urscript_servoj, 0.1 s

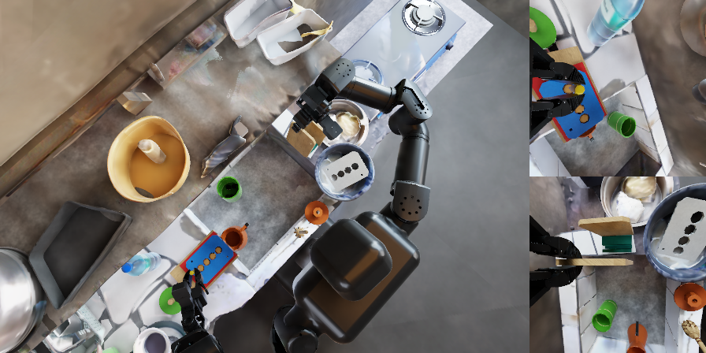R joints -80 -61 69 -91 6 -62 89, 434 -277 375, 10 10 -99, 1 99 10, 10. L joints 65 57 68 -140 65 54 -16, 333 387 305, 57 -29 -77, -46 -89 0, 16. Camera 245 97 1472, 13 -13 -98, -71 -70 0
servoj([-1.3936, -1.0696, 1.2039, -1.5864, 0.1076, -1.0781, 1.5529]) # right
rq_move(228) # right
servoj([1.1339, 0.9895, 1.1807, -2.4349, 1.1378, 0.9464, -0.2836]) # left
rq_move(212) # left

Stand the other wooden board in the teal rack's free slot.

servoj([-1.4106, -1.0794, 1.2332, -1.5463, 0.1439, -1.1238, 1.6077]) # right
rq_move(255) # right
rq_move(255) # left
